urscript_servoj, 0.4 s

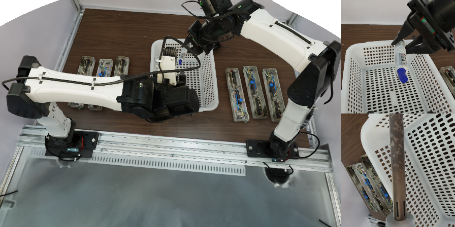R joints 43 108 103 -52 -18 77, 313 -36 211, 18 57 -80, -42 -69 -59, 23. L joints -89 101 92 -50 -64 -63, 157 3 265, 90 -21 -38, -18 -98 11, 43. Camera -201 4 776, 40 1 -92, 5 -100 1
servoj([0.7555, 1.8802, 1.7989, -0.9052, -0.3079, 1.3468]) # right
rq_move(190) # right
servoj([-1.5558, 1.7634, 1.6019, -0.8710, -1.1134, -1.1049]) # left
rq_move(131) # left

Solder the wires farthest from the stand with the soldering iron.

rq_move(255) # right
servoj([-1.4605, 1.7852, 1.5246, -0.5888, -1.0817, -0.9074]) # left
